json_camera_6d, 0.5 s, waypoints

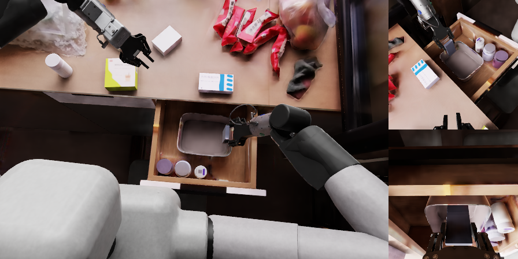R 117 15 789, -46 15 88, -10 97 -22, 46. L -134 -194 675, 55 43 72, -67 74 8, 15. Camera 759, 0 -22 -98
{"right": {"position": [0.117, 0.015, 0.789], "rotation": [0.881, 0.190, 0.433, -0.102, 0.971, -0.217], "gripper": 0.046}, "left": {"position": [-0.134, -0.194, 0.675], "rotation": [0.493, 0.525, -0.694, -0.671, 0.737, 0.081], "gripper": 0.015}}

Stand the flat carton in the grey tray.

{"right": {"position": [0.116, 0.024, 0.827], "rotation": [0.885, 0.187, 0.426, -0.101, 0.971, -0.217], "gripper": 0.043}, "left": {"position": [-0.134, -0.194, 0.676], "rotation": [0.496, 0.527, -0.691, -0.672, 0.736, 0.079], "gripper": 0.014}}
